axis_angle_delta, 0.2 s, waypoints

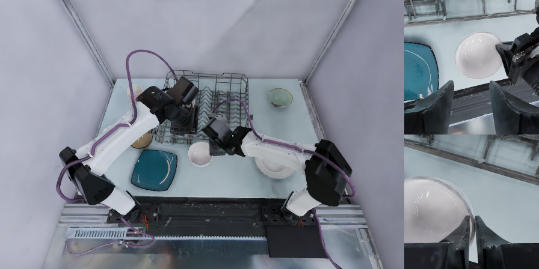R 243 -14 106, 48 25 -84, 18 -97 -18, 5. L 252 75 240, 37 -22 -90, -16 -97 17, 42. Camera -119 12 855, 51 2 -86, 1 -100 -2

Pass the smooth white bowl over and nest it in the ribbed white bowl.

right position: -0.2 -2.1 6.4; rotation: 0.83 -0.56 -0.01 1.6; gripper: 0.0
left position: -2.4 -0.5 -0.5; rotation: -0.50 0.87 -0.02 2.9; gripper: 4.2
